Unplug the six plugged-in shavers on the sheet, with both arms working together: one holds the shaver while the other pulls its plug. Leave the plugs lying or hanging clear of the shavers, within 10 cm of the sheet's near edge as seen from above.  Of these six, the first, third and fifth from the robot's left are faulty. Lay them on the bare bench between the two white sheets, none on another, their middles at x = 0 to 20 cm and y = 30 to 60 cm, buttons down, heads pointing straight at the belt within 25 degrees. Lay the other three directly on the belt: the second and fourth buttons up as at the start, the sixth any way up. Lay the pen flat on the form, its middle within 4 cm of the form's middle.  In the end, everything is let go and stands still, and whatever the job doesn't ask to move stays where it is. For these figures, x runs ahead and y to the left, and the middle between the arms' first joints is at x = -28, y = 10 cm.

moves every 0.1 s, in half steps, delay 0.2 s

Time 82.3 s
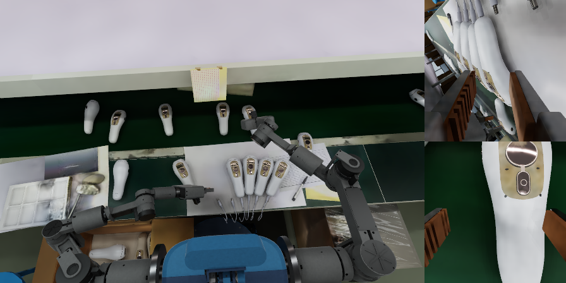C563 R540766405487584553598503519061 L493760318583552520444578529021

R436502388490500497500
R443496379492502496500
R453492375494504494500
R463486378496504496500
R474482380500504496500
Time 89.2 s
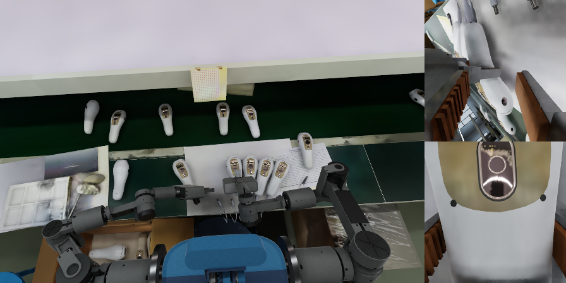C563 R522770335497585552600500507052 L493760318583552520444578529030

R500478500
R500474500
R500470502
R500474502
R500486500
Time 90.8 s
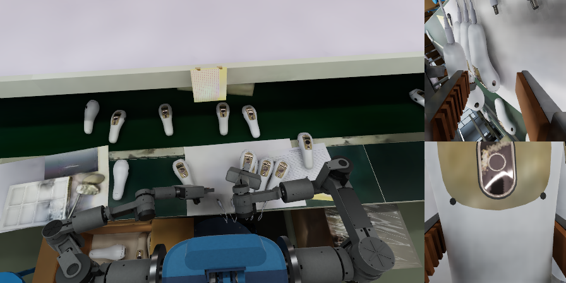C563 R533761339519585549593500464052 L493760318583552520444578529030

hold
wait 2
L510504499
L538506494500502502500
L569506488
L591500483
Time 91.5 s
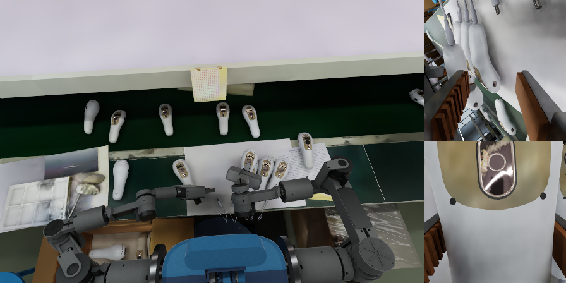C563 R533761339519585549593500464052 L497760318583553520444578529030

L599492479
L589484479502500498500
L559486485
L522494493
L504498496
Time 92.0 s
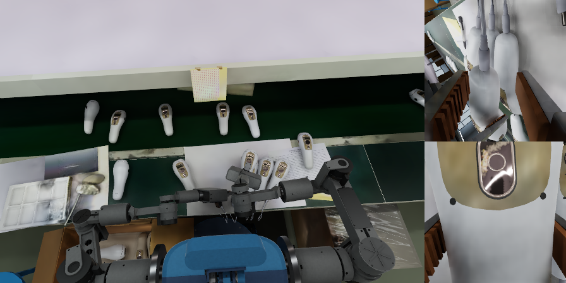C563 R533761339519585549593500464052 L519758314583552520444578529030

hold
hold
hold
L518512505502502500500
L549534511506504498500
L556536507506504498500
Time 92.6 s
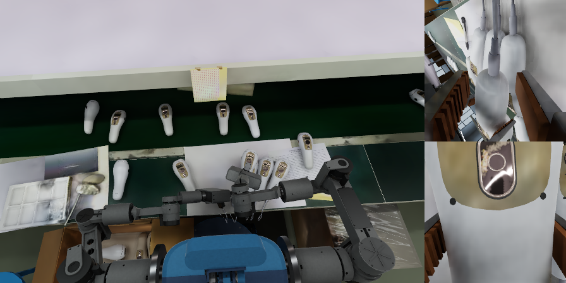C563 R533761339519585549593500464051 L521760314583552520444577530030

L528518500
L506502498
L500500500
hold
hold
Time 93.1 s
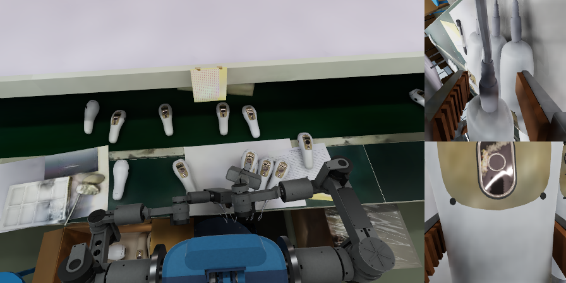C563 R533761339519585549593500464051 L528764315583551520445577533030

L500500500502500500470
L500498500502500500470
L500500500500500500492
L500500500500500500492
L500500500500500500492
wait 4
L497504486
L488508463
L486508461
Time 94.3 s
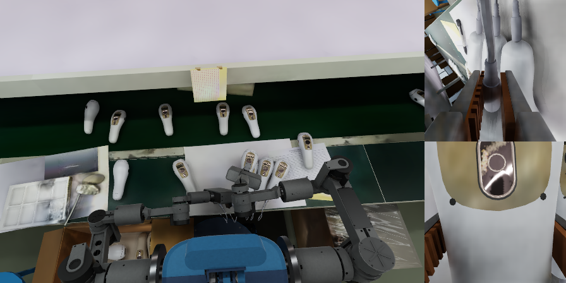C563 R533761338519586548593500464051 L527764315583551521445577533009

R504498504 L493504480
hold
hold
hold
hold
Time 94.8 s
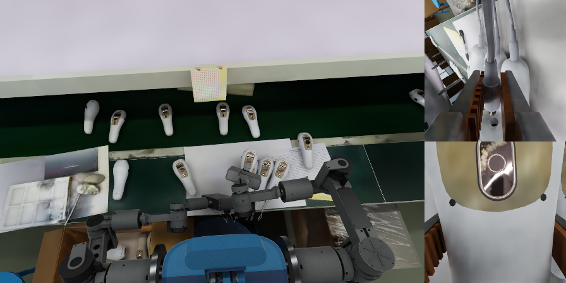C563 R533761339519585549593500464051 L526766309584551520445577533009

L502508502500500504492
L508530506499500516492
L510548507498500530492
L510552503498502536492
L506542498498504532492
L502526496499504520492
L502508496500502508492
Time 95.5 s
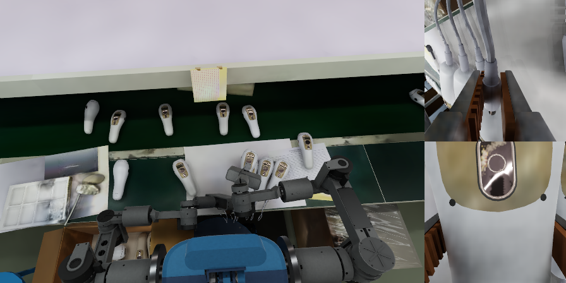C563 R533761339519585549593500464051 L527777310568571518428561532009

hold
hold
hold
hold
L494490500500500500526
L490482499500500500526
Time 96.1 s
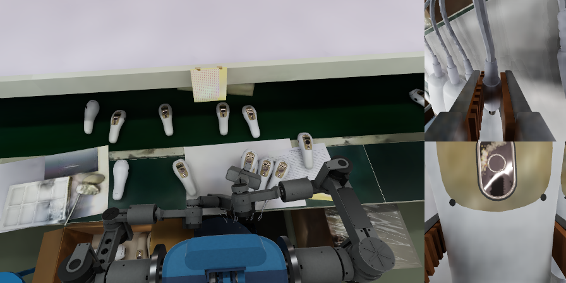C563 R533761339519585549593500464051 L527778310566573517426559533009

L488478501500500500509
L488476499
L488476499
L490482501
L496492502
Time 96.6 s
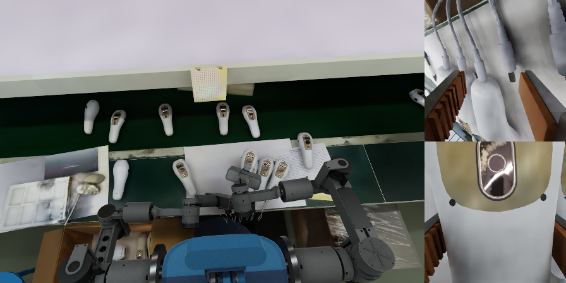C563 R533761339519585549593500464051 L525772309566573517426559533034

hold
hold
hold
L492500502
L475500511496498500500
L455496520492498502500
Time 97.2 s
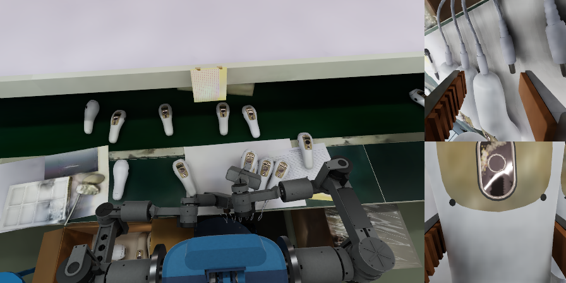C563 R533761339519585549593500464051 L523771310566573517426559533034

L436490527490496501500
L424482530488494499500
L420470532488492497500
L422456530486490493500
L429448524488490491500
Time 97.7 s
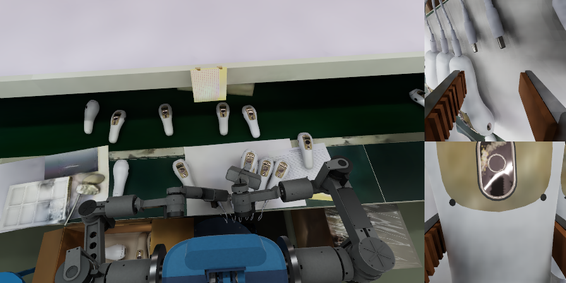C563 R533761339519585549593500464051 L506767316565575513425562524034

L439444519491490489500
L451448513491492489500
L465458510494492492500
L482472507498496494500
L494490504
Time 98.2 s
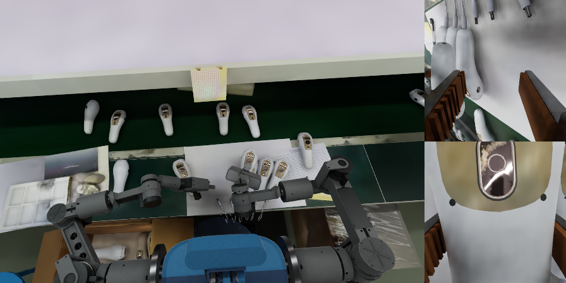C563 R533761339519585549593500464051 L492754320571570512430570513034

hold
hold
hold
hold
R492492500495504512490 L500490502490494495534
R482486499489508523490 L502482506482490491534
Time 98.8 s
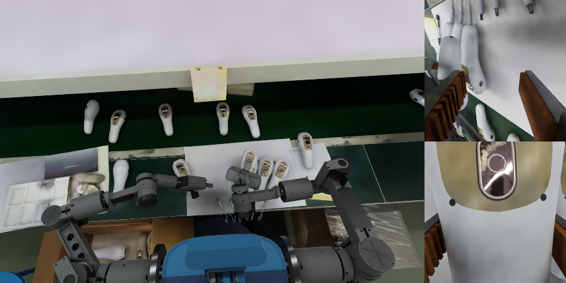C563 R533761339519585549593500464051 L491752320572569511430571512034

R482482501487508525490 L502480508483488489508
R482480501487508525490 L502480506483488489500
R482480503487508525490 L500480506482490491500
R482480503487508525490 L500478508482490491500
R482480501487508525490 L502478508483488489500
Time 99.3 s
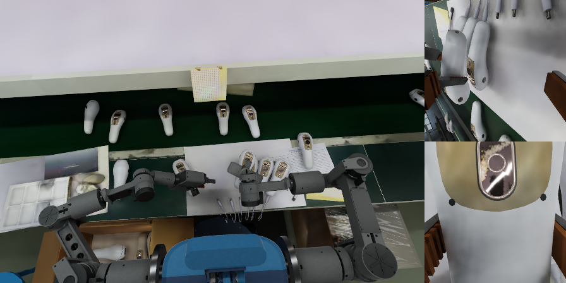C563 R528757338501593537588516456051 L491747322577563508437577493068

R482482501487508525490 L502480508483488489500
R482482501487508525490 L502480508480490491500
R482480501487508525490 L502480506480490491500
R482480501487508525490 L502480506483488489500
R482482501487508525490 L502480508483488489500
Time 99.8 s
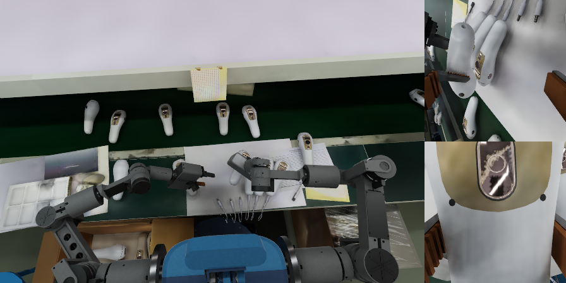C563 R522752338481595525579530446051 L492741324582557506446580473068

R482482501487508525490 L500480508482490491500
R480482499487508525490 L500478508482490491500
R480482499487508525490 L502478508483490489500
R482480501487508525490 L502480508483488489500
R482480501486508527490 L502480508480488491500
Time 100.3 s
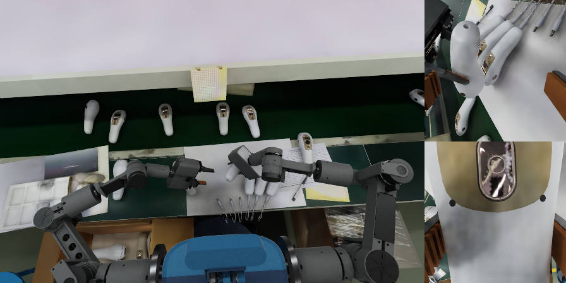C563 R517747339459590516565541436051 L492736326587549506458579455068

R482482501486508527490 L500480508482490491500
R482482501487508525490 L500480506483490489500
R480480501487508525490 L502478508483490489500
R482480501487508525490 L502478508482488491500
R482482501487508525490 L502480508482488491500
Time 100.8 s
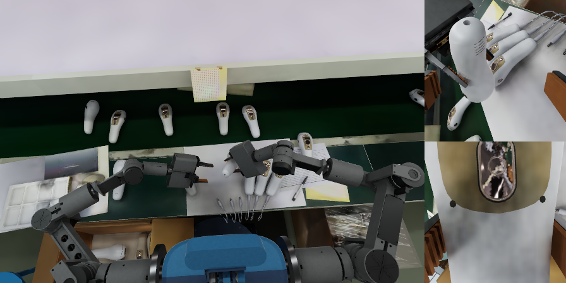C563 R511741339439579509548546426051 L492730328591542507471573438068

R480482501487508525490 L502480508483490489500
R482482501485508525490 L502480506481490489500
R482482501485508525490 L500480508482490491500
R482480499486508527490 L500480508482490491500
R482480501486508527490 L502480508483488489500
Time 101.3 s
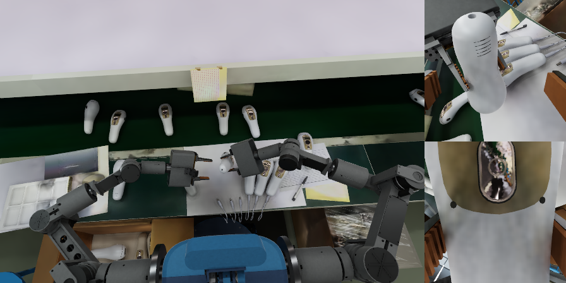C563 R506735339422563505531545417051 L493724330593535510485562423068

R482482501487508525490 L502480508483488489500
R480482499487508525490 L502480506482490491500
R482482501487508525490 L500480506482490491500
R482480501485508525490 L500478508483490489500
R482482501485508525490 L502478508483488489500
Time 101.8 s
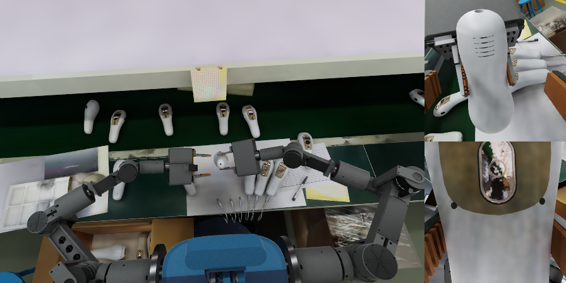C563 R501730339409542505514541410051 L493719332595528515499549413068

R490490499491504514490 L502488504490494495500
hold
hold
hold
hold
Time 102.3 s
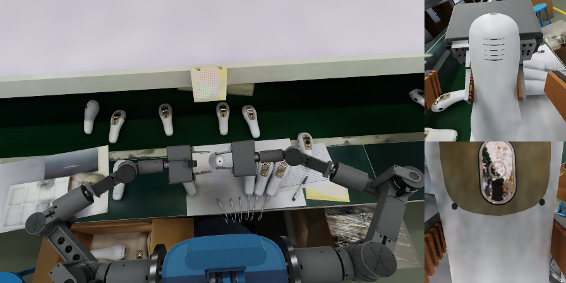C563 R499728339405532505507535407051 L493716334595525518506542409068

L522508505498500500500
L567520512494502500500
L580520508494502498500
L542512498
L508502498
hold
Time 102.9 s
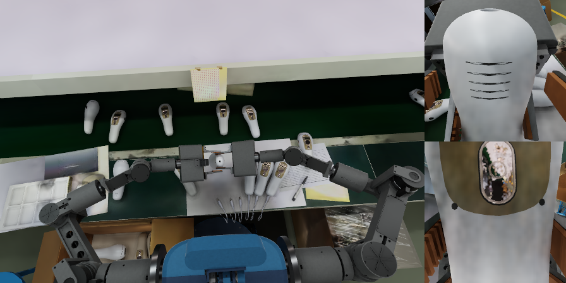C563 R499728339405532505507535407051 L505719335596524516505539408068

hold
hold
L500500500500500500460
L500500500500500500460
L500500500500500500460
L500500500500500500460
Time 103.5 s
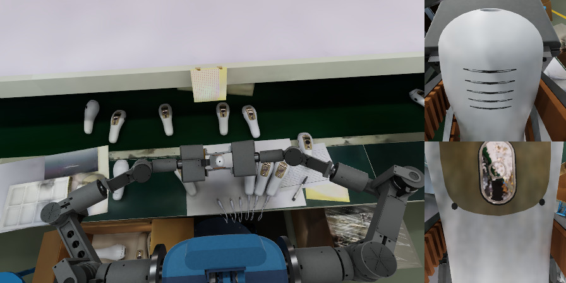C563 R499728339405532505507536407052 L505718335596524516506539408047

L500500500500500500460
hold
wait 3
R500500502500500500514
R500500500500500500511
hold
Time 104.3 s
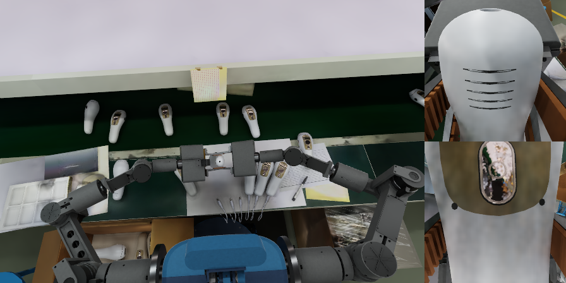C563 R499728339405532505507535407057 L505718335596524516506539408047

hold
hold
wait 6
R522494501
R564480497
R572476498
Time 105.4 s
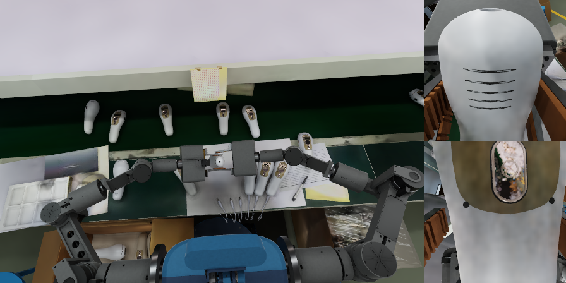C563 R501727339405532505507535407063 L505719335596524516505539408047

R538486504
R508496502
hold
hold
hold
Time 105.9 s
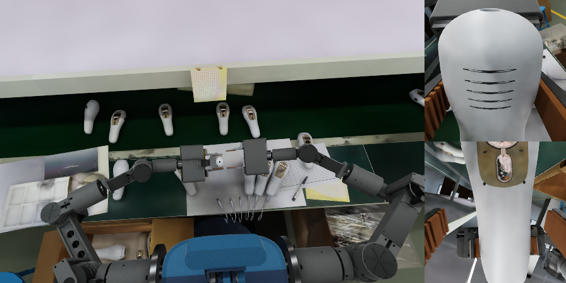C563 R510724339405532506506535407063 L505719335596524516505539408047

L494508494506506506490
L473526477523516521490
L442548461540528536490
L416564459547534549490
L401568471545532551490
L405558483538528544490
L434536492522516529490
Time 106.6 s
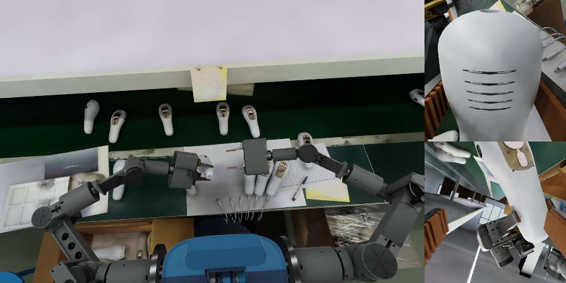C563 R510724339405532506506535407063 L488733326584553505465562430047

L474512499507506510490
L496502500
hold
hold
hold
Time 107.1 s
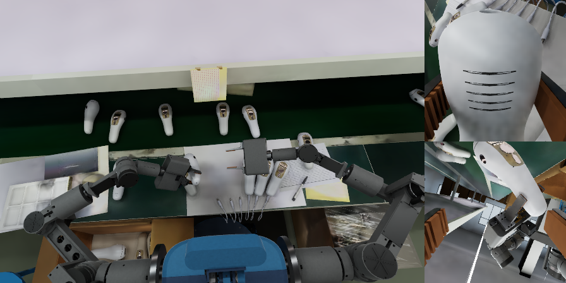C563 R510724339405532506506535407063 L480737325577563505452563439047

L488510499504502506490
L450542497515512521490
L402576499526522539490
L358598500531528556490
L322600500532534566490
L300586501528536572490
L296564501522532571490
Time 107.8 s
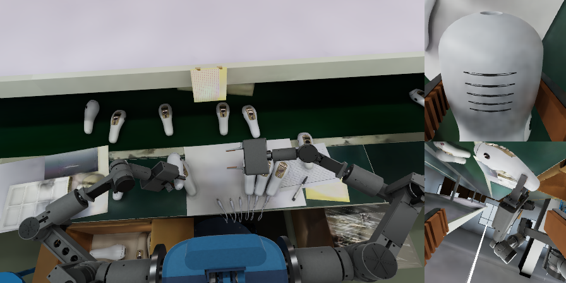C563 R510724339405532506506535407063 L449757325547588509418548469047

L314540496513526565490
L350518494507518550490
L410506495504508530490
L466502498501502512490
L496500500
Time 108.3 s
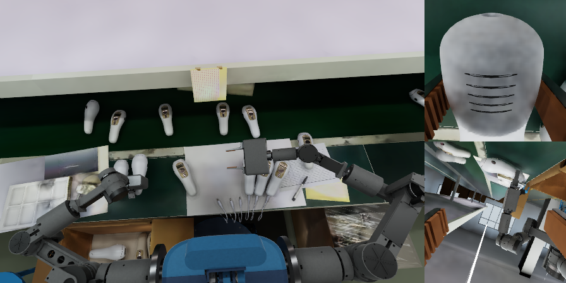C563 R510724339405532506506535407063 L406767323499599515400500493047

hold
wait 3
R498504494502498498500
R495512482507490490500
R496522468515480479500
R500534460522474469500
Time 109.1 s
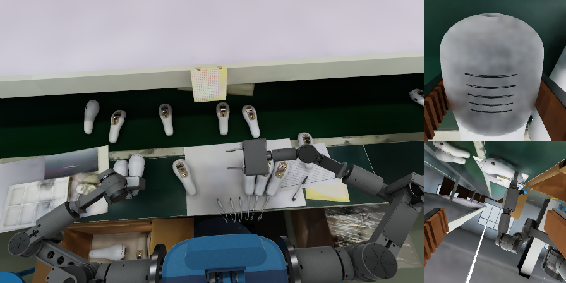C563 R509725337406534503511537408063 L406767323499599515400500494047

R510542466526474461500
R523546479530476456500
R534546496535478452500
R541536514535484452500
R543524528535490454500
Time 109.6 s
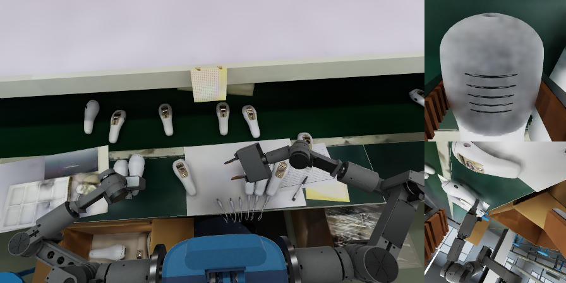C563 R514737331426567497547547425063 L406767323499599515400500494047

R540512536532494462500
R530502532523498473500
R519500521513500485500
R508500508504500494500
hold
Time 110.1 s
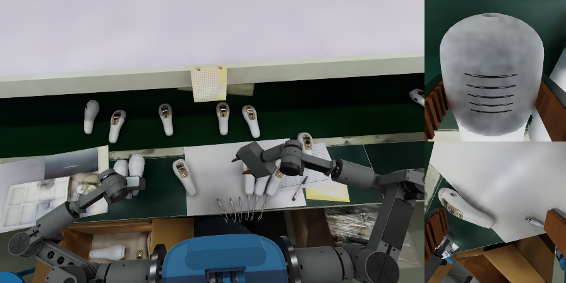C563 R523740338450586512565546440063 L406767323499599515400500494047

hold
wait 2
R502506498502498498500
R510524497505494490500
R520546497507490478500
R526562493510488470500
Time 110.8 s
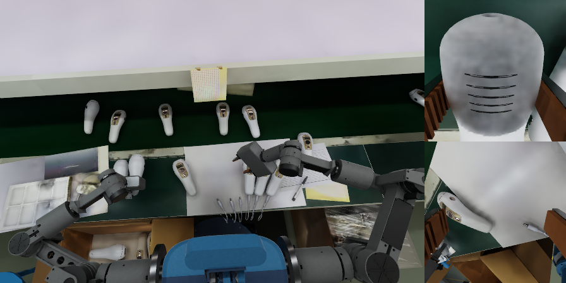C563 R524742338453587513567545441063 L406767323499599515400500494047

R532570494512484465500
R536572496516480461500
R534566496518480461500
R530554500522480461500
R524540501524482463500
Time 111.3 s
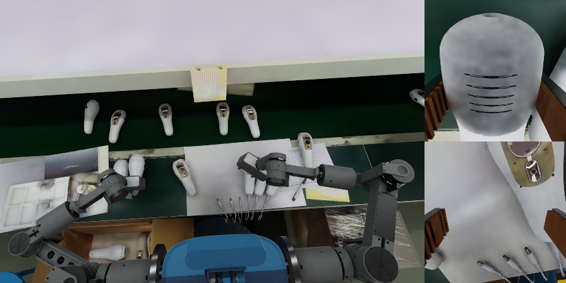C563 R534760337482596521587525458063 L406767323499599515400500494047

R516528503524484467500
R508514502523484473500
R502502500523488477500
R498496500521492481500
R494492498517492487500
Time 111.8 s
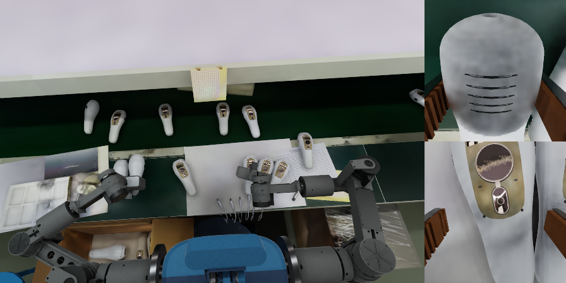C563 R538766339506590542597505475063 L406767323499599515400500494047

R494492498512494493500
R496494498508498496500
hold
hold
hold
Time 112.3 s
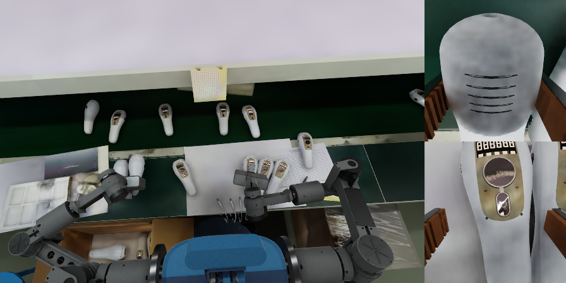C563 R537764338511585552598500479063 L406767323499599515400500494047

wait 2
R500510498 L498506500
R498518494500502500500 L498510500
R496522492500504500500 L500512500
R496522492 L500514500
R498520492498504500500 L500512500
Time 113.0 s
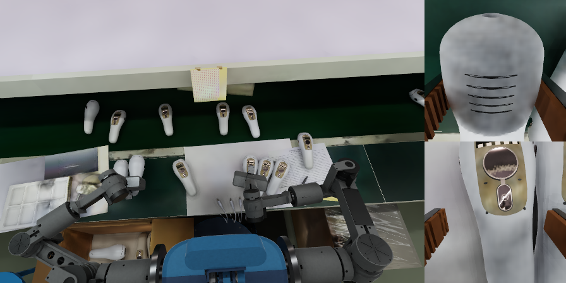C563 R537767337511585552598500478063 L405768323498599515400499494047

R498518494 L500510500
R496516494 L500510500
R498512496 L500508500
R500512498 L500508500
R500512502 L500508500
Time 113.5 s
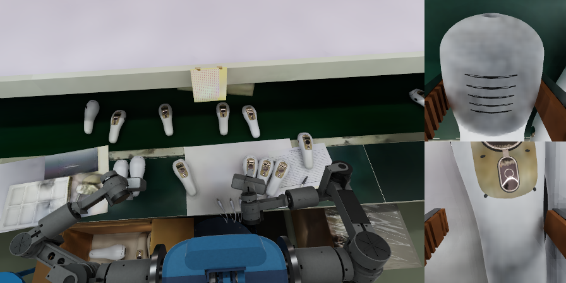C563 R537772336513585551597500476063 L405771323498599514400499494047

R502510504 L500508500
R502508504 L500506500
R500508504 L500506500
R500508504 L500506500
R502508502 L500504500
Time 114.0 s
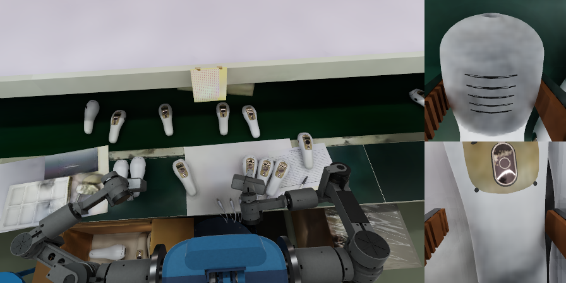C563 R537774336513585551597500476063 L405773323498599514400499494047

R502506502 L500504500
R500504502 L500504500
R500504502 L500504500
R500504502 L500504502
R500504502 L500504500
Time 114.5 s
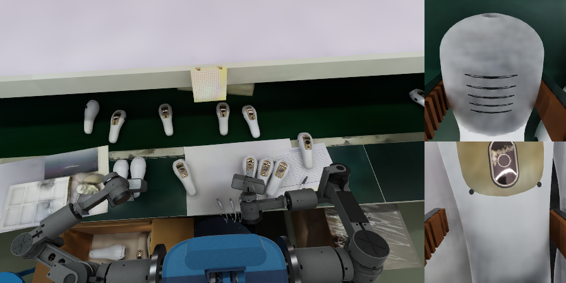C563 R537776337513585551597500476063 L405774323498599514400499494047

R502504504 L500504500
R502504504 L500504500
R500504502 L500504500
R500504502 L500504500
R500504502 L500504502
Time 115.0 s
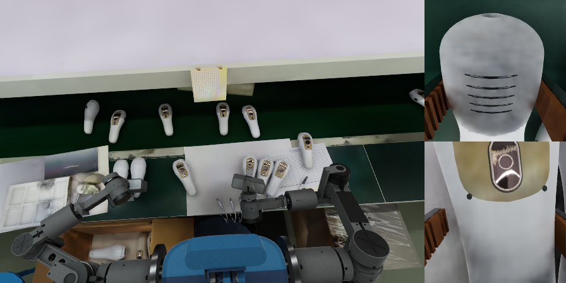C563 R537777338513585551597500476063 L405775323498599514400499494047

R500504502 L500504502
R502504502 L500504500
R500504502
L500502500
hold
